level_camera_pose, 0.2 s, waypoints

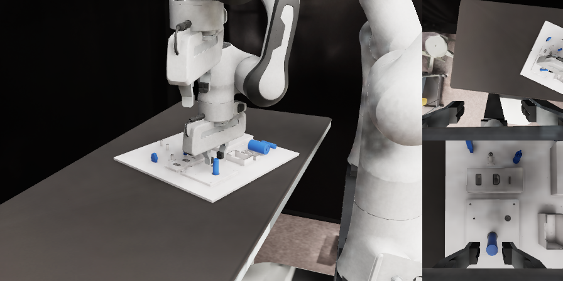R 9 469 1075, -1 100 1, 67 0 74, 31. L -25 214 772, -1 100 -1, 27 1 96, 78. Camera 530, 0 37 93, 100 0 0
R502617519499600501567500574031 L494554443499600499527501596078

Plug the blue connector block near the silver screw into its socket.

R501612521499600500567500574031
